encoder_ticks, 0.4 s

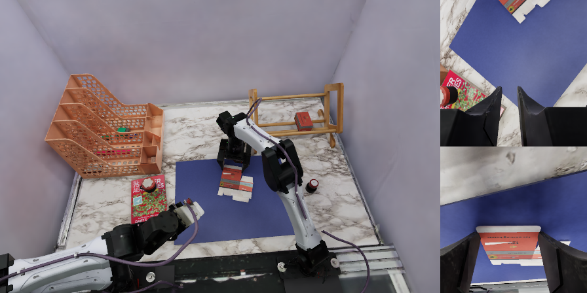R joints 25 139 118 -69 0 40, 390 -92 18, 0 1 -100, -25 -97 -1, 78. L joints -72 48 31 -20 -26 5, 160 92 136, 65 -53 -55, -75 -58 -33, 21. Camera -127 -18 934, 56 -2 -83, -7 -100 -2
2337,3629,3396,1263,2048,2501,78,1232,2598,2400,1825,1755,2102,21

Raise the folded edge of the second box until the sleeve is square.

2415,3614,3447,1209,2066,2776,73,1232,2598,2400,1825,1755,2102,20
